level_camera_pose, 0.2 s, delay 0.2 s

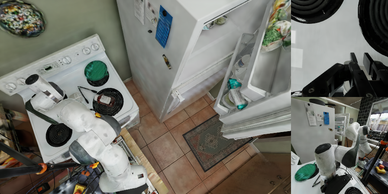R -590 976 297, -6 99 -10, -63 4 78, 20. Camera 1073, 0 94 35, 100 0 0
R352744324494599490437504578020

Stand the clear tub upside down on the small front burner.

R353741330508600499444505583078
